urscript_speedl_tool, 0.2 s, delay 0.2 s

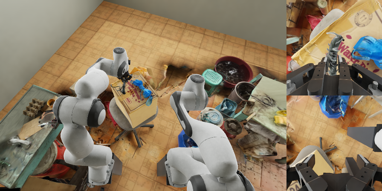R 284 959 430, 1 100 -4, 0 -4 -100, 85. L -123 1030 691, 2 100 0, 100 -2 -9, 19. Camera 1388, 2 88 48, 100 -2 0

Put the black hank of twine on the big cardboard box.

speedl(in_tool([0.000, 0.000, 0.000, 0.00, 0.00, 0.00]), a=5) # right
rq_move(0) # right
speedl(in_tool([0.001, -0.001, 0.008, 0.00, 0.00, 0.00]), a=5) # left
rq_move(255) # left
